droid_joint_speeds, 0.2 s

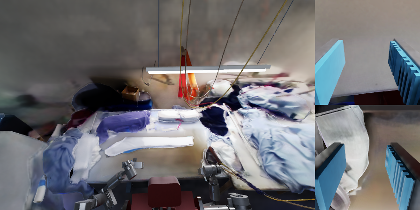R joints 112 -101 84 108 -11 -116 3, 322 -373 44, 25 -1 -97, 1 100 -1, 35. L joints -107 -92 148 -118 -1 115 -56, 381 179 90, 31 -9 -95, -7 -100 7, 38. Camera -69 24 1249, 70 -3 -71, -4 -100 0

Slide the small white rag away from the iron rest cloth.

[0.02, 0.23, -0.16, -0.39, 0.30, 0.36, 0.31, 0.54, 0.00, 0.00, 0.00, 0.00, 0.00, 0.00, 0.00, 0.51]
